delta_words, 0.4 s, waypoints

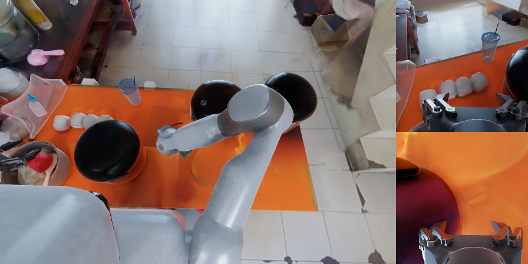R -9 871 341, 26 86 44, -75 47 -47, 87. L -628 663 208, 31 59 75, 92 2 -40, 89. Camera 931, 2 92 38, 100 -2 0

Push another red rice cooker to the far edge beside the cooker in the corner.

R right 16 up 6 away 29 tipaway 3 cw 2 tipright 1 open 2
